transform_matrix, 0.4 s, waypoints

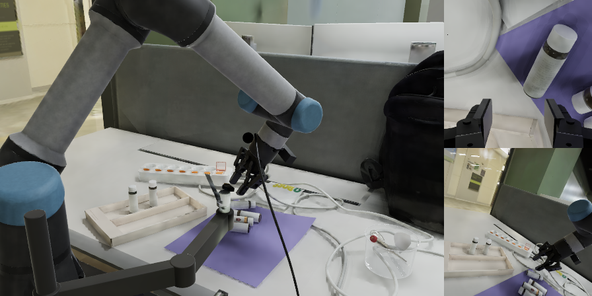R 594 -51 76, -22 48 -85, -53 -79 -30, 42. Camera -352 -606 566, 79 51 -33, 54 -84 0
matrix: 0.815 -0.534 -0.223 0.594 -0.387 -0.789 0.477 -0.051 -0.431 -0.303 -0.850 0.076; gripper: 0.042

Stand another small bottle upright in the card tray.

matrix: 0.546 -0.777 -0.314 0.619 -0.673 -0.630 0.389 -0.093 -0.499 -0.001 -0.866 0.073
